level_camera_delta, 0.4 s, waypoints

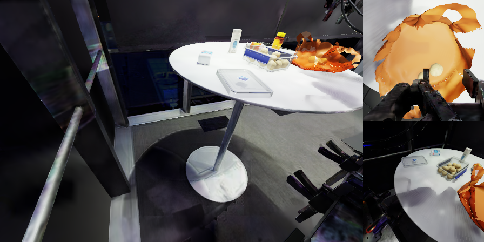R 643 33 746, 0 99 12, -36 -11 93, 49. Camera 226, 3 64 77, 100 -4 0

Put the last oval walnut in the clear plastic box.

R551509495505517506501
